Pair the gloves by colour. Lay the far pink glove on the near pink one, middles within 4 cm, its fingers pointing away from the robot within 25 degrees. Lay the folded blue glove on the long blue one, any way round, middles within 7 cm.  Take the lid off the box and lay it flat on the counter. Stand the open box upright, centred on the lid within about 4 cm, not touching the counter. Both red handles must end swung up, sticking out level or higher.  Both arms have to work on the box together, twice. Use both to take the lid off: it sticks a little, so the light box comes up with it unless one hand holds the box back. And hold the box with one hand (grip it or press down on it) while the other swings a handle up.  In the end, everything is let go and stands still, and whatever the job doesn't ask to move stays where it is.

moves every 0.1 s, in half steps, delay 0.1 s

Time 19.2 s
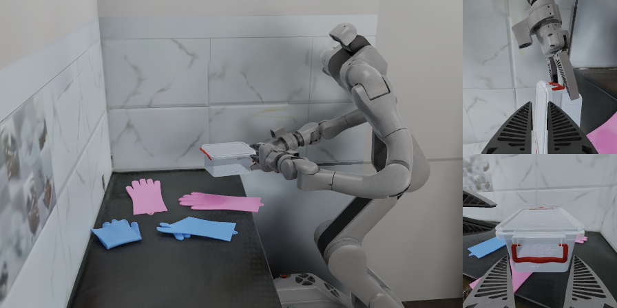C521 R511692731413526459457499590116e662633755 L519671712461514591505599487030e619647586

L489488513
L494474503
R502498496 L498464502
R502498496 L498462502
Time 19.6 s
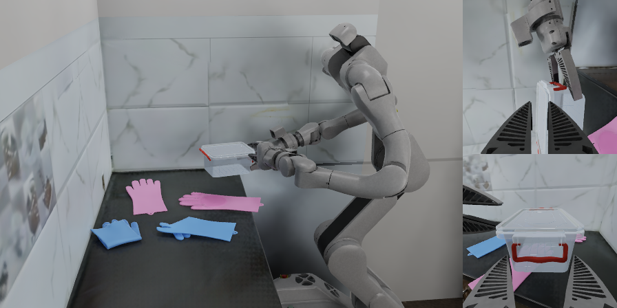C521 R511692732412526459458499591116e662633755 L517670715461516591506599485031e617648588

L503482488
L508496477
L514514485
L511524495
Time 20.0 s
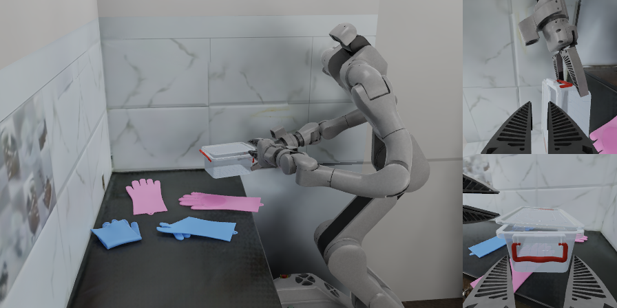C521 R512692731413526458457499590115e662633755 L518667712461514591505599487031e618647586

L497518512
L493506527
L483496528
L481494526
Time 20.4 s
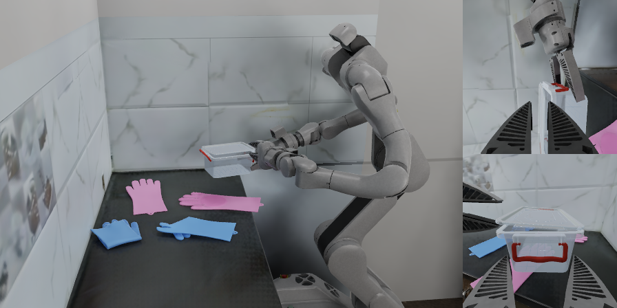C521 R512692731413526458457499590115e662633755 L518670715461514591506599487031e617648588

L487494513
L494496503
hold
hold
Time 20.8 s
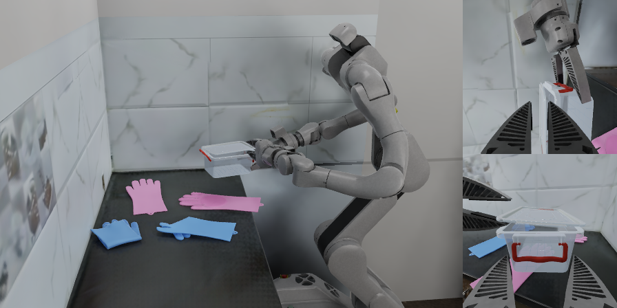C521 R512692731413526459457499590115e662633755 L516669717461514591505599487031e615650590

hold
L498500500502498500469
L498500500502498500469
L502500500500500498491
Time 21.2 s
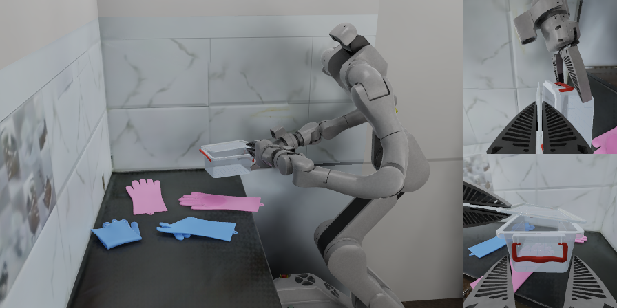C521 R512692731413526459457499590115e662633755 L516669717461514591505599487008e616650590

L500500500500500500493
L500496500502500500493
L500498500500500500493
hold
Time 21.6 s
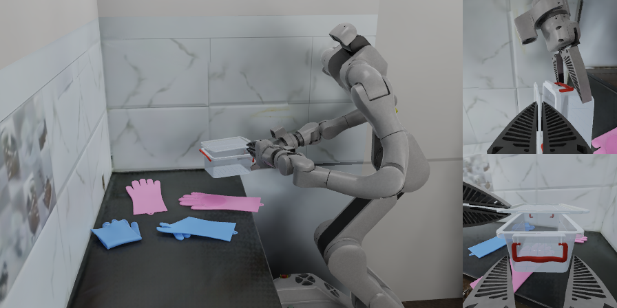C521 R512692731413526459457499590115e662633755 L516669717461514591505599487007e616650590

hold
hold
hold
L502480498
L503462494
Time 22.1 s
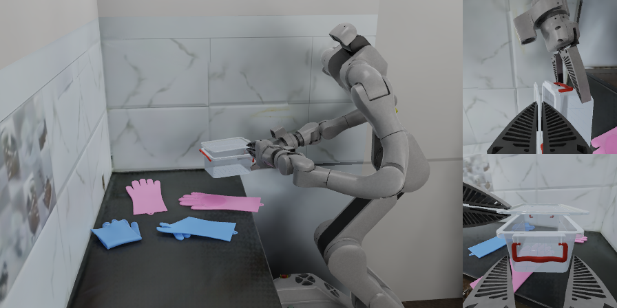C521 R512692731413526459457499590115e662633755 L516668717461514591506599487007e616650590

L503460494
L505468494
L502484496
hold
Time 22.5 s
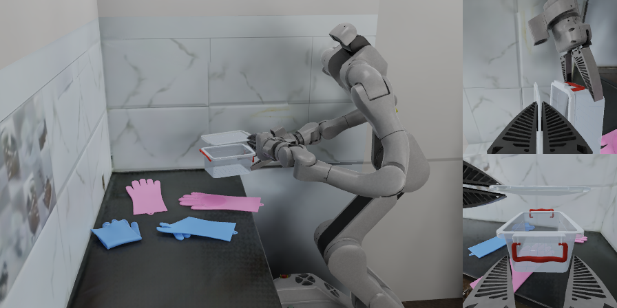C521 R512692731413526459457499590115e662633755 L516661716461514591505599487007e616649588

hold
hold
R492500521500508500490 L494504477500504500493
R486498541500516500490 L486504456498510500493
R480496562500524500490 L475508429496516500493
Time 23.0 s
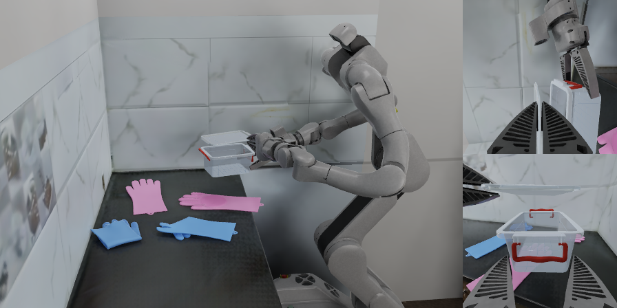C521 R511692734411526462460499592115e663633754 L516661713463514592506599487007e614647586

R476496574500530500490 L467506410496518502493
R469490567500528498490 L459522413494518501493
R460482554500522498490 L458532423492518501493
R450472535500516500490 L459550454490514501493
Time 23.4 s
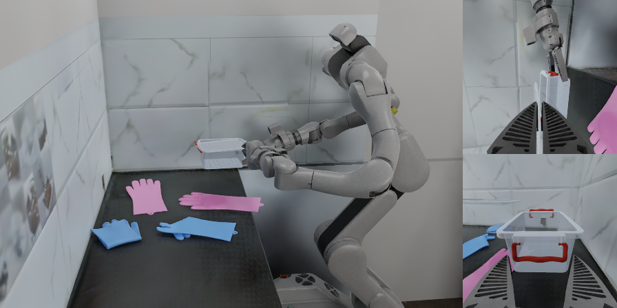C521 R506691746406526478477499597115e663633749 L511664700473516595505599485007e603640579

R447468523500512502490 L458564478490510501493
R456472514500506502490 L460584502490510501493
R467480509 L458592514492508499493e423506528
R479488504 L459590528492506499493e421502530
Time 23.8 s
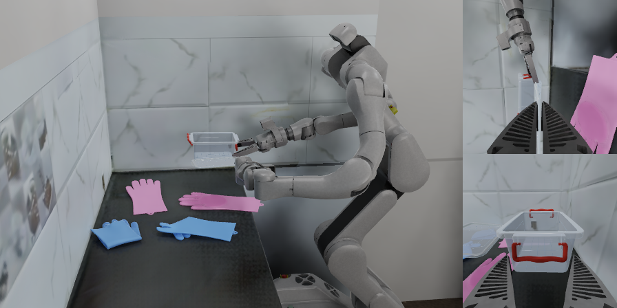C521 R497686752404526486485499599115e659637747 L504682695483524596505597476007e587640582

R490492499 L451588527488504501493
R496496500 L456572554490506501493
L462558577492506501493
L468534597494504501493
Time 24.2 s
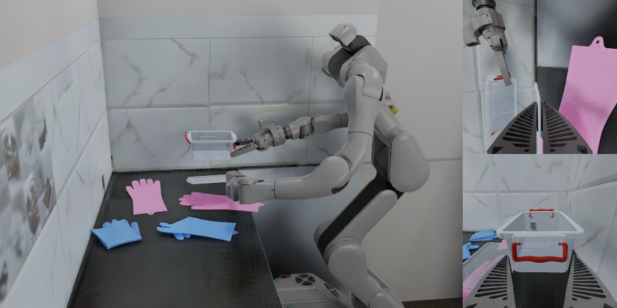C521 R496685753404526486486499599115e658639747 L497701703487532594505595468007e572641591

L475520610496502502493e444506559
L480514613496504500493e448504559
L471508604496502502493
L482508595496502502493
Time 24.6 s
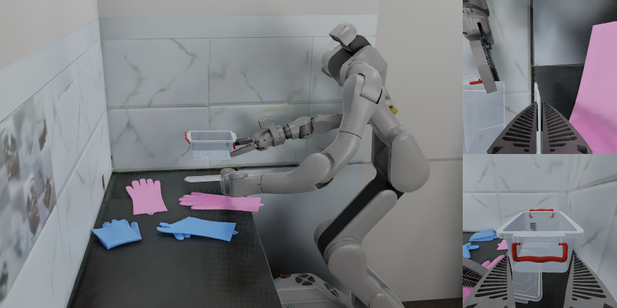C521 R495685753404526486486499599115e658639747 L493707725490536593504593465007e562644603

L488512581
L490512557
L494508540
L496506520
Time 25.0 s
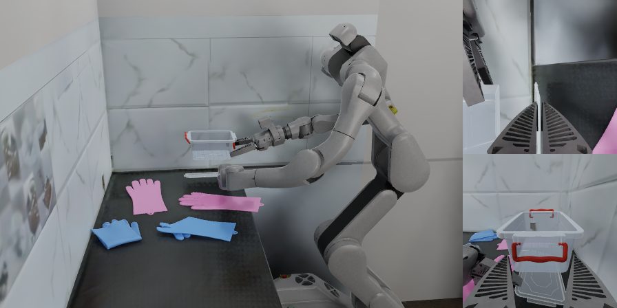C521 R495685753404526486486499599115e658639747 L491709738490537592504593463007e557645612

L497502506
hold
hold
hold
L498502500498502500515
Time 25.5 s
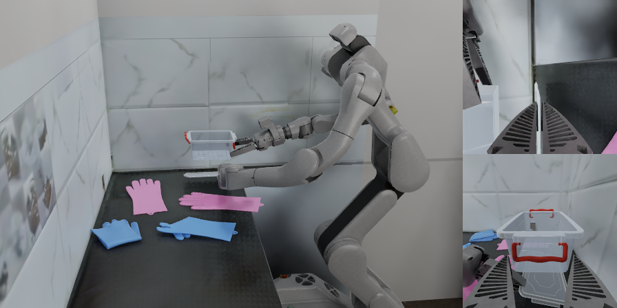C521 R495685753404526486486499599115e658639747 L491710740490537592504593463007e556645614

L500502500498502500515
L502500500500500500513
hold
hold
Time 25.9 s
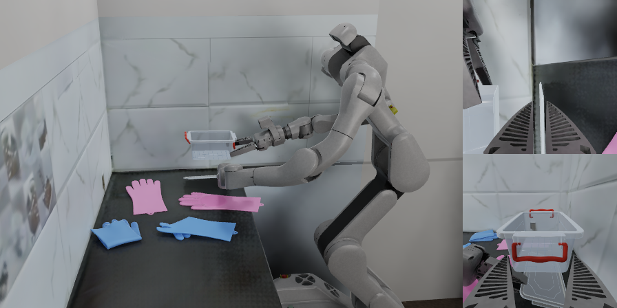C521 R495685753404526486486499599115e658639747 L490710741491537592504593463021e555644615

hold
hold
L498514496490500499500
L499530492480500498500
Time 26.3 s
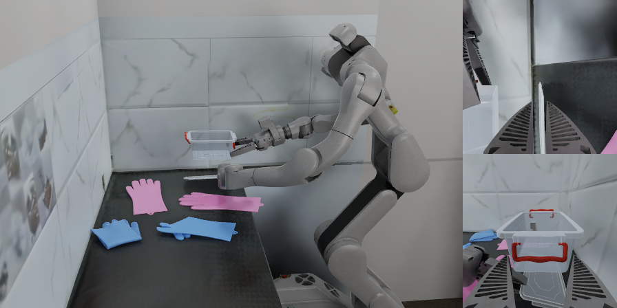C521 R495685753404526486486499599115e658639747 L490711740491539591504592461021e556644615

L501526494480500498500
L501524494480500498500
L504510484488500499500
L505496474
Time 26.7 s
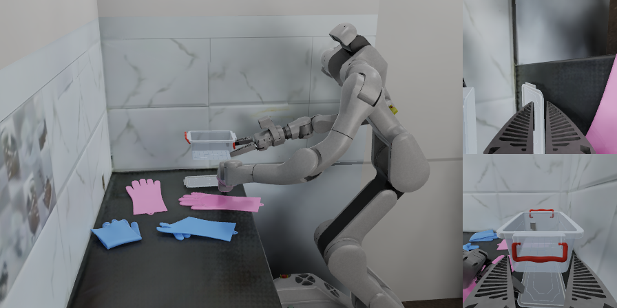C521 R495685753404526486486499599115e658639747 L490718737491553584505585447021e556645615

L508488459
L511478455
L512454445
L515436435
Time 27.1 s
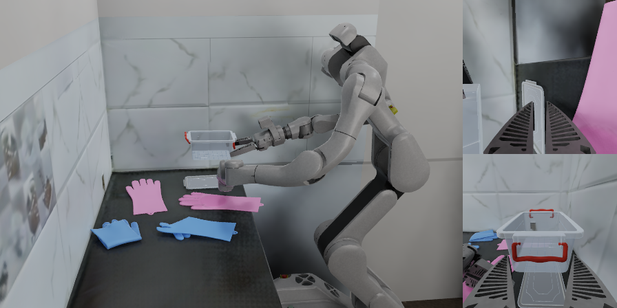C521 R495685753404526486486499599115e658639747 L491713729491553584505585447021e559644608

L514428421502496500500
L513428409504492500500
L513440397506482501500
L509448390508472503500
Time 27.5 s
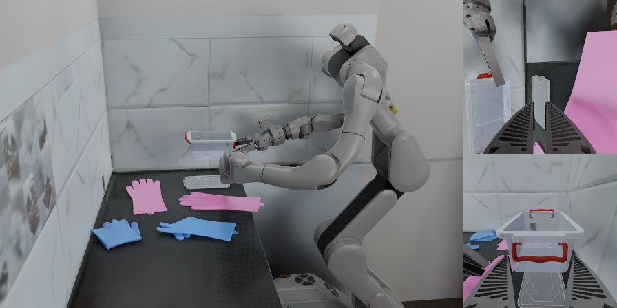C521 R495685753404526486486499599115e658639747 L491699715488551585507586449021e566643597

L517460395510470501500
L520464402510470499500
L518472417508476499500
L519478436508480499500
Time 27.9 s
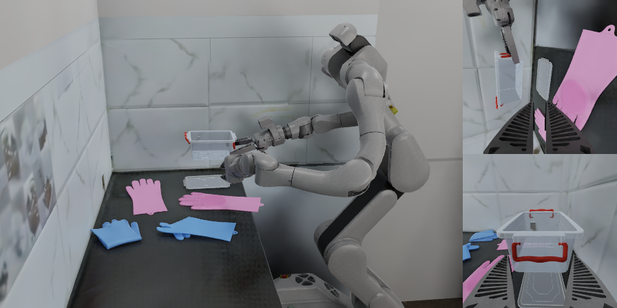C521 R495685753404526486486499599115e658639747 L490685690465544583514590458021e591641582

L515482455506486499500
L515490471506490497500
L509494487504496498500
L508500501
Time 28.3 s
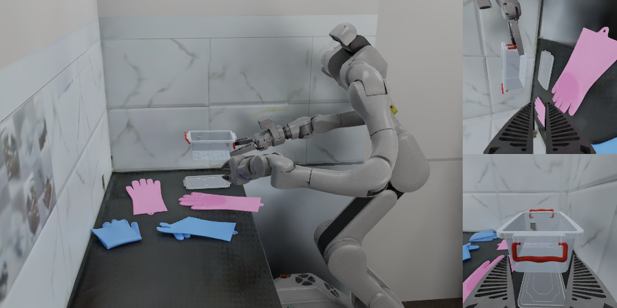C521 R495685753404526486486499599115e658639747 L492682680457541580518591463021e602638578

L504498504
L504498504
L504498504
L504498504
L502498502
hold
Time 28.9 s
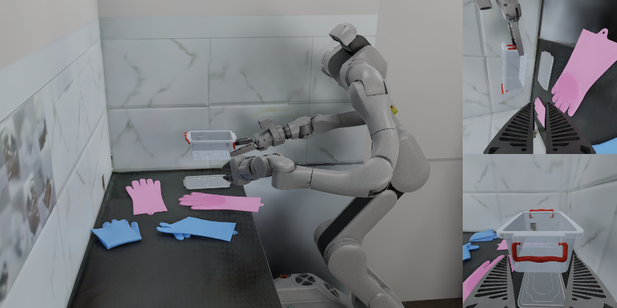C521 R495685753404526486486499599115e658639747 L492682680457541581518591463021e602638577

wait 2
R494524499
R490546501
R482574498500502500490
R474590497
R476584502
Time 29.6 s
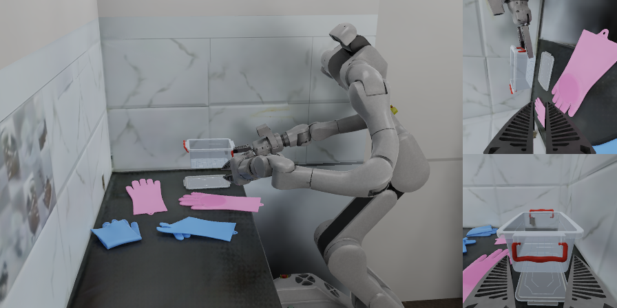C521 R493697753405527487486499599115e653643747 L492682680458541581519591464021e602638577

R478572500
R486556497
R492542495
R497532494
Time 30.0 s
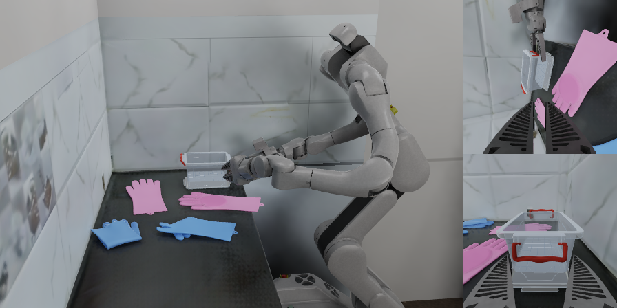C521 R490710754404527488487499599115e646650746 L492682680458541581519591464021e602638577

R499530494
R499516494
R499504492
R501500492
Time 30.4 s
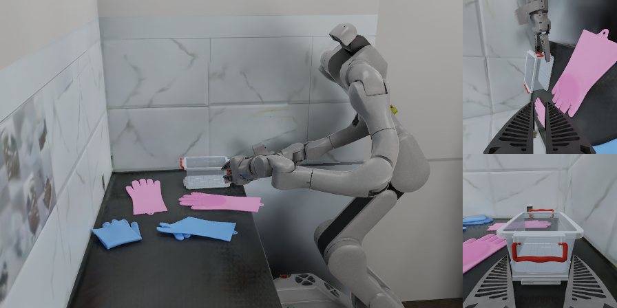C521 R489715754404526488487499599115e644652746 L492682680458541581518591464021e602638577

R501500494
R501500494
R501500494
R501500494
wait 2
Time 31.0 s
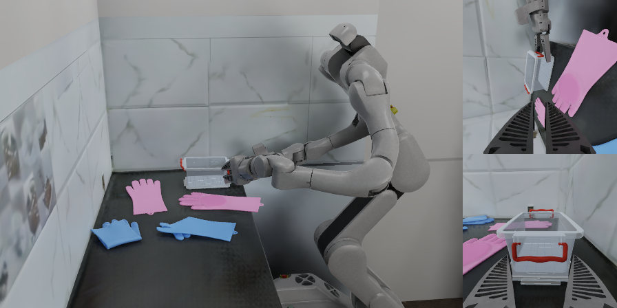C521 R489715753404526487487499599115e644652746 L492682680458541581519591464021e602638577

hold
R500500500500500500514
R500500500500500500505
R500500500500500500505
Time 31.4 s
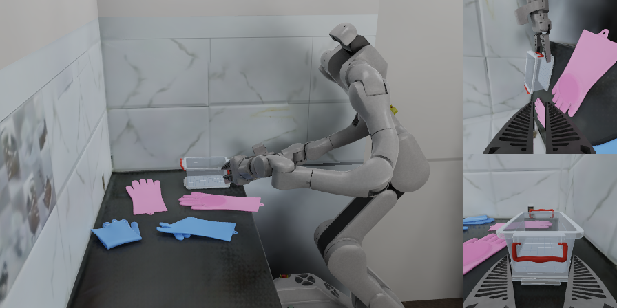C521 R489715753404526487487499599116e644652746 L492682680458541581519591464021e602638577

hold
hold
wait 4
R514504501
R528508503500502500500
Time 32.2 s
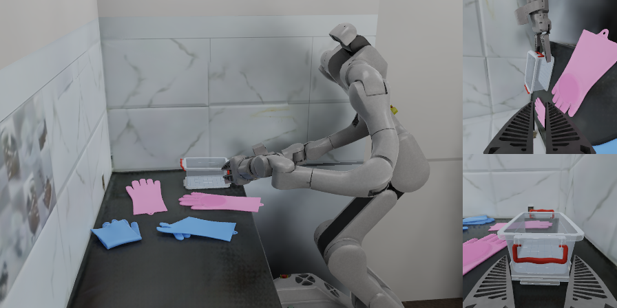C521 R490715753404526487487499599119e644652745 L492682680458541581519591464021e602638577

R532512503
R530512503498504498500
R518508504
R508504503
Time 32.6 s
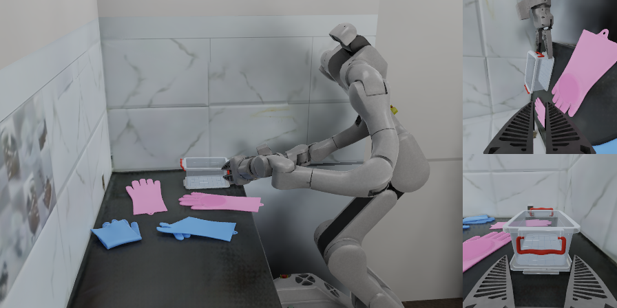C521 R494717753404526488488500599119e646650745 L492682680458541581519591464021e602638577

R504502502
R504502502
R504502502
R504502502
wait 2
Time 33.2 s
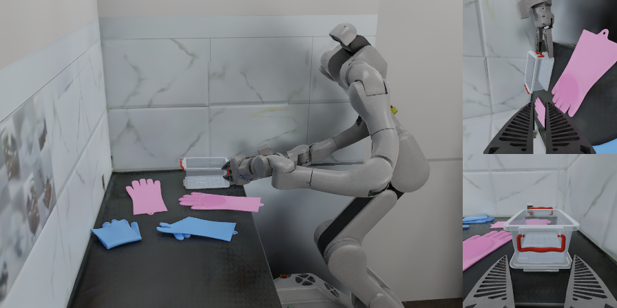C521 R495717754404526489488500599119e646649744 L492682680458541581519591464021e602638577

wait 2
R498500480
R498500462
R490498461
R483498468
R488490483
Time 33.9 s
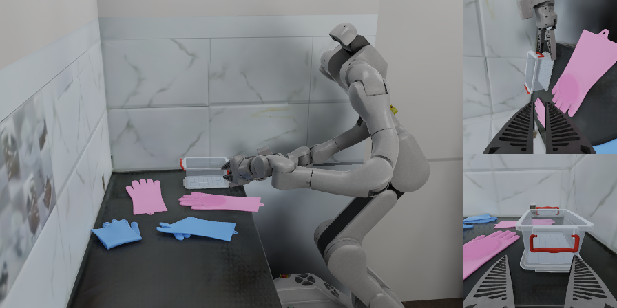C521 R494717747404526489488500599119e647649742 L492682680458541581519591464021e602638577

R496480496
R510482501
R522486502
R524480502
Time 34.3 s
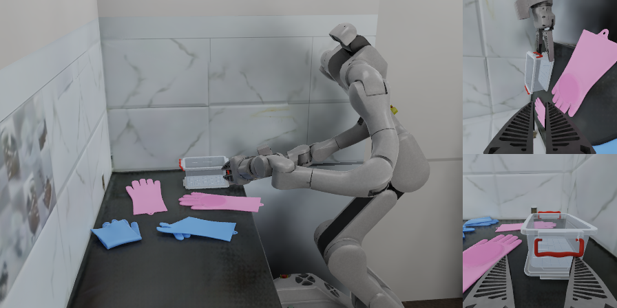C521 R494714746404526489489500599119e648648741 L492682680458541581519591464021e602638577

R522470502
R518458502
R514452501
R514446501
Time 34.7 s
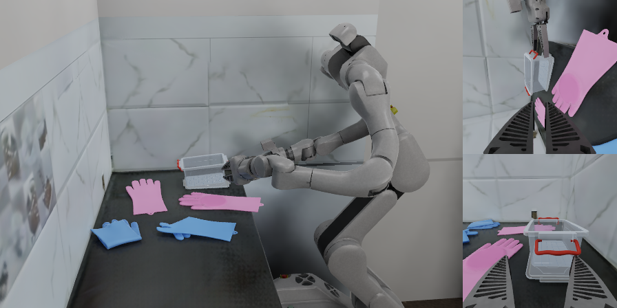C521 R498706746404526489489499599119e654643741 L492682680458541581519591464021e602638577

R514442501e531468513
R522442502e537460516
R532444503
R530458503
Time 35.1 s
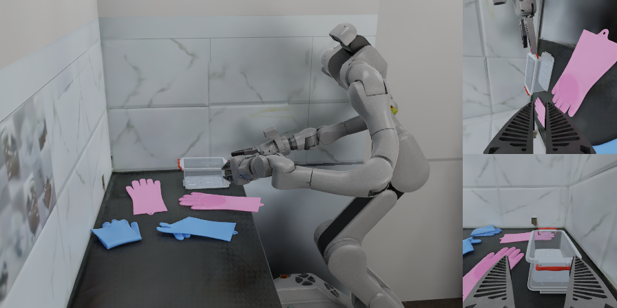C521 R501693747404525489489499599119e660636743 L492682680458541581519591464021e602638577

R524472504
R514488505
R506500505
R502504502
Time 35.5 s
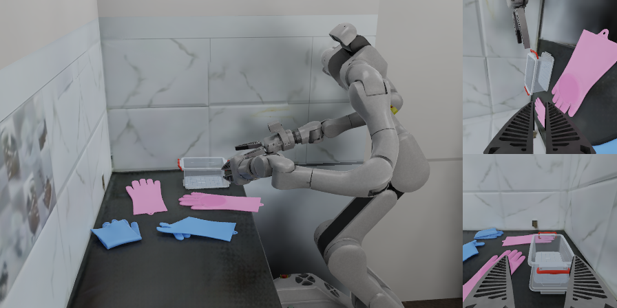C521 R505687747404526489488500599119e664630743 L492682680458541581519591464021e602638577

hold
hold
hold
hold
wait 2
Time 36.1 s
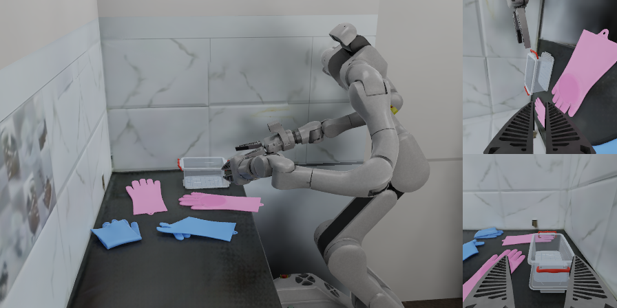C521 R505688747404526489489500599119e664630743 L492682680458541581519591464021e602638577

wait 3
R506520501
R512538501
R510558501
R506572499
R500570496
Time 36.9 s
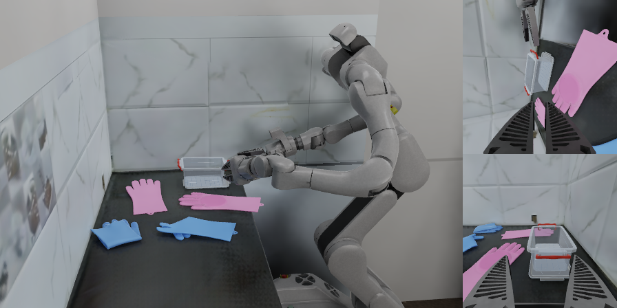C521 R508698748404527489489500599119e662632743 L492682680458541581519591464021e602638577

R495558493
R493540491
R493528491
R495510491
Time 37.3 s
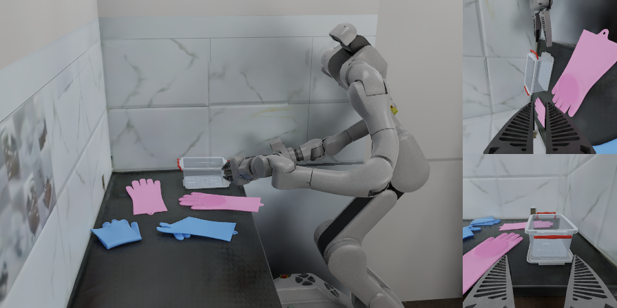C521 R508709749404527490489500599119e658638743 L492682680458541581519591464021e602638577

R495500491
R497496492
R497496492
R497496492
R497496492
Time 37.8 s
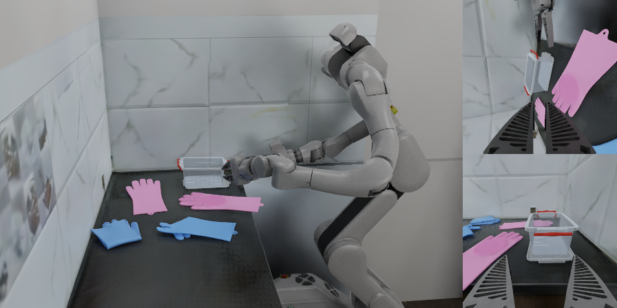C521 R508711749404527490489500599119e657639743 L492682680458541581519591464021e602638577

R499496494
hold
hold
hold
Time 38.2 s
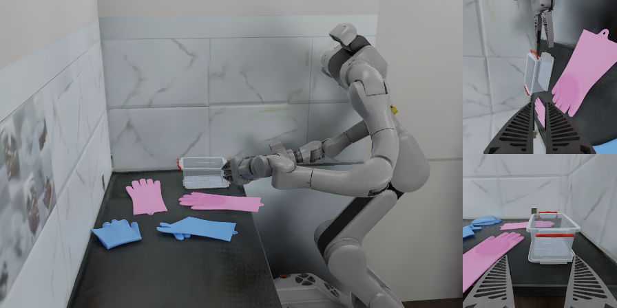C521 R508710748404526489489500599119e657640743 L492682680458541581519591464021e602638577

hold
R482514500
R464530498
R450532497
R446530498
R448518499
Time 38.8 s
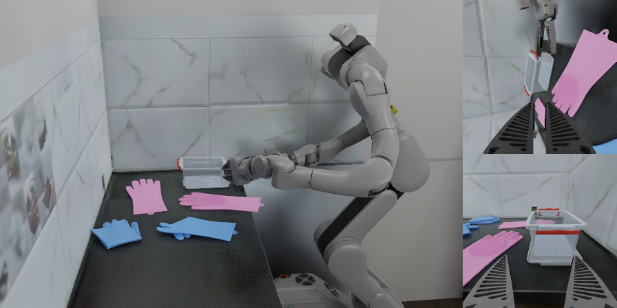C521 R501715747404526489488500599119e651645743 L492682680458541581519591464021e602638577

R450510499
R456506498
R464506498
R482496502
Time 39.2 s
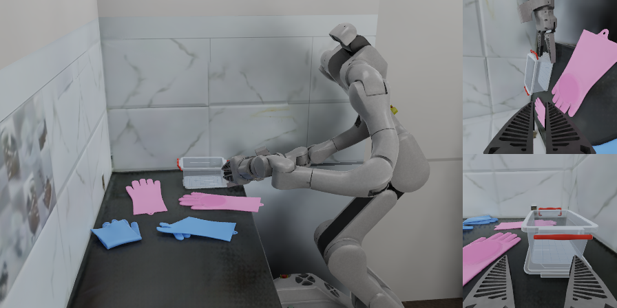C521 R491716746404526488488500599119e645650742 L492682680458541581519591464021e602638577

R496486504
R512482505
R523488506
R527482507
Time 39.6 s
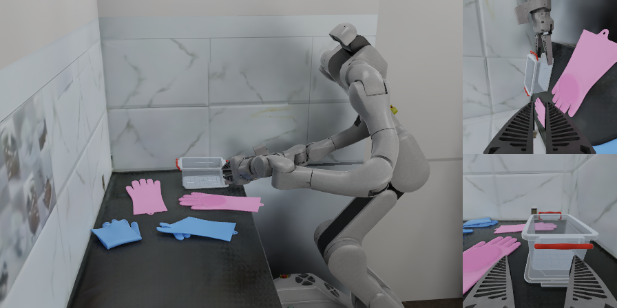C521 R490713746404525488488500599119e646650743 L492682680458541581519591464021e602638577

R525474507
R519462508
R513456507
R513448507
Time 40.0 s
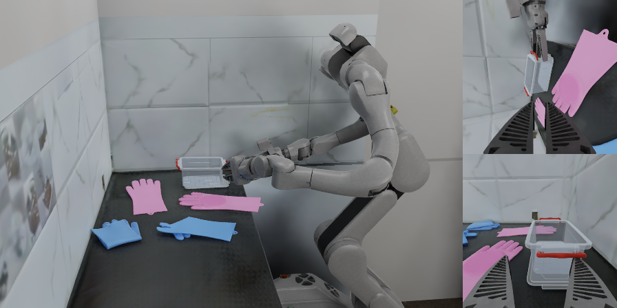C521 R494705746404525488487499599119e651645743 L492682680458541581519591464021e602638577

R517446510
R527446513
R537448516
R535462514
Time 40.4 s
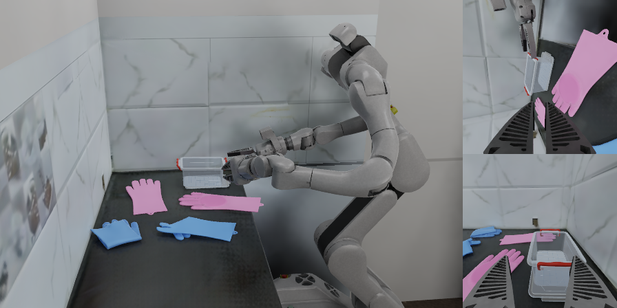C521 R497693746404525488488499599119e657639743 L492682680458541581519591464021e602638577

R527474511
R515490510
R507502507
R505506507
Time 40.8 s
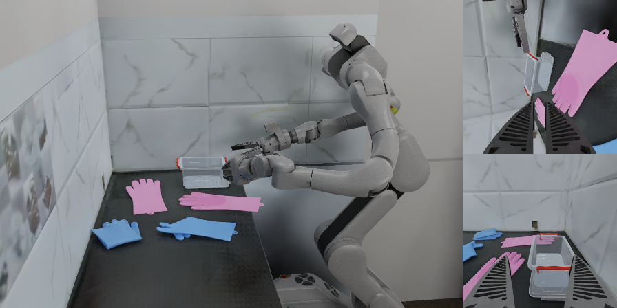C521 R501687747404525488488499599119e662634743 L492682680458541581519591464021e602638577

R503506506
R503506506
R501504506
R502504504
hold
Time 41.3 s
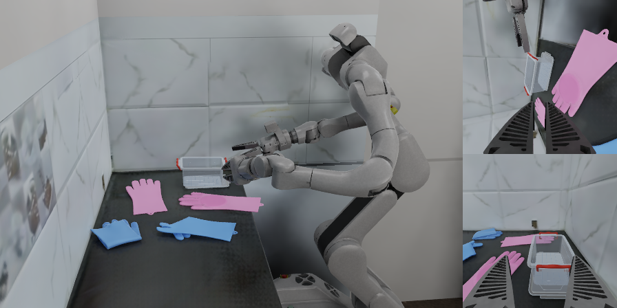C521 R501688748404526489488500599119e662633743 L492682680458541581519591464021e603638577

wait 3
L495500491507490495510
L488500483511480491510
L483502474520468484506
L477504466529460477500
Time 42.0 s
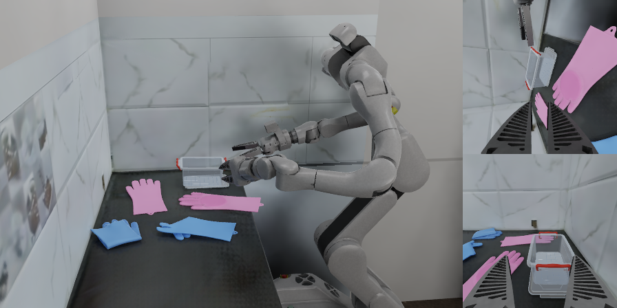C521 R501688748404526489488500599119e662633743 L490681678453539579523592469030e605638578

L478508462531456473500
L476508459531454473500
L474506459531452475500
L474506457533452475500
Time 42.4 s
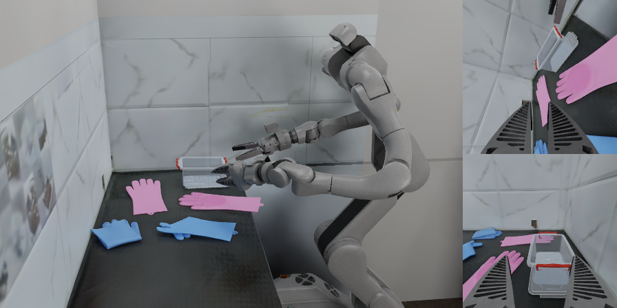C521 R501688748404526489488500599119e662633743 L484681669433532567545589502031e620645585

L474504457533452473500
L472504455533452473500
L472502455533450475500
L472502457533452475500
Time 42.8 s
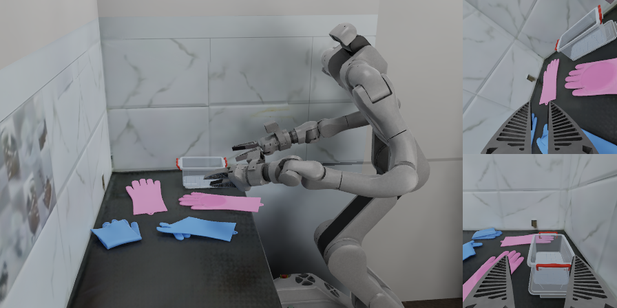C521 R501688748404526489488500599119e662633743 L478681661420532551553578534031e629651595

L470502455531452475500
L469500453530450477500
L461500454532450479500
L457504453532450481500
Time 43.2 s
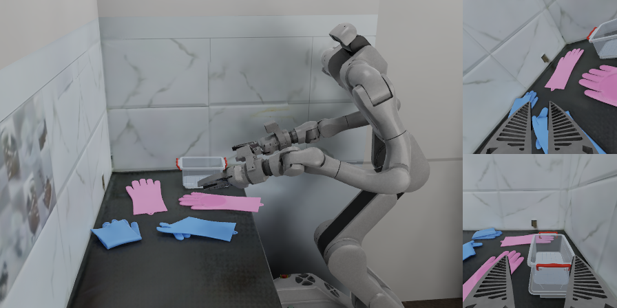C521 R501688748404526489488500599119e662633743 L472683651412539527545555570031e628661614

L446508456532448485500
L442514460531446489500
L435526465531444491500
L431532469529444493500
